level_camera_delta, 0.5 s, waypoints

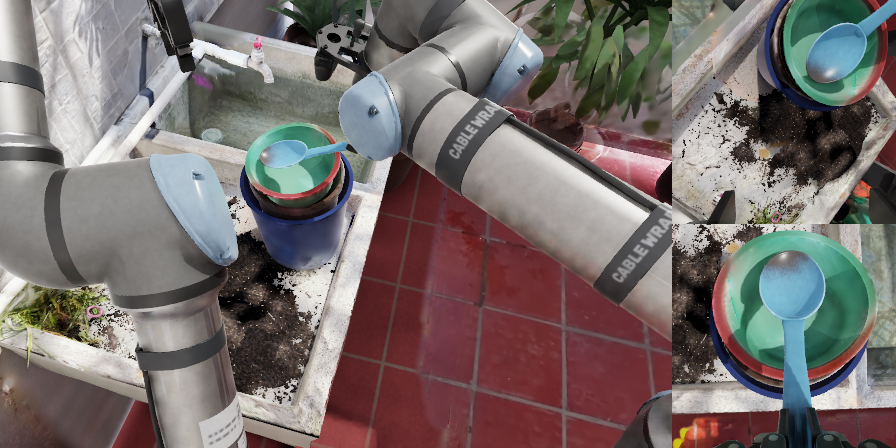R 30 556 545, -24 97 9, 29 -2 96, 14. L -236 468 625, 10 96 -28, 47 -29 -83, 88. Camera 884, 0 82 57, 100 0 0

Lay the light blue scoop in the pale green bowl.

R500533499502500497486 L500500500
